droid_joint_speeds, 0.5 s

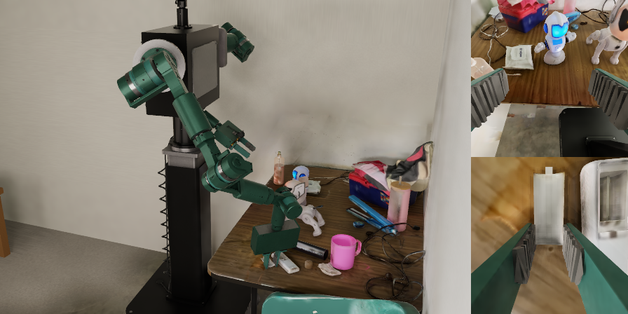R joints -58 65 31 -60 62 63 -89, 375 -241 16, -15 21 -97, 80 60 1, 26. L joints 125 77 -22 -103 84 80 -98, 145 304 212, 82 0 -58, 0 -100 0, 80. Torso joints 30. Base. Camera 695 -1680 936, -28 90 -34, 96 30 0

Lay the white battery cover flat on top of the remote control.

[0.01, -0.03, -0.01, -0.07, 0.00, 0.03, 0.05, 0.83, -0.03, 0.00, 0.02, 0.06, 0.03, -0.02, 0.07, 0.49, 0.000, 0.000, 0.000, 0.000]
